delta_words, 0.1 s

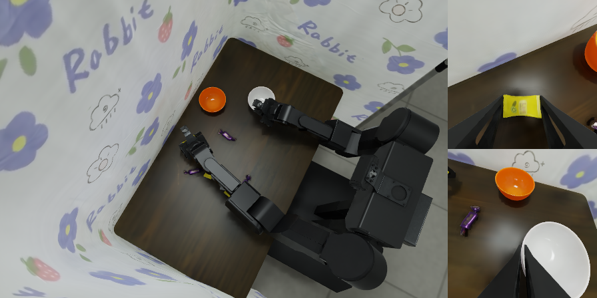R 143 1206 477, -60 70 39, 37 -19 91, 6. L -140 1255 358, -38 76 53, 82 0 58, 61. Camera 1291, 1 97 25, 100 -1 0

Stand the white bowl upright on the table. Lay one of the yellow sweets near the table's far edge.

R right 7 down 24 near 3 tipnear 1 tipright 2 close 6 L right 4 down 21 near 3 tipnear 1 tipright 1 close 40
